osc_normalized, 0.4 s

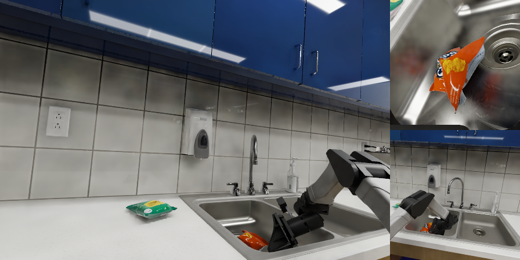R 460 -118 -85, 51 68 -52, 42 -73 -55, 62. Camera -48 440 281, 91 -40 5, -40 -91 8

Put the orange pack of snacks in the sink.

[-0.060, -0.094, 0.454, 0.000, 0.001, -0.007, -0.67]
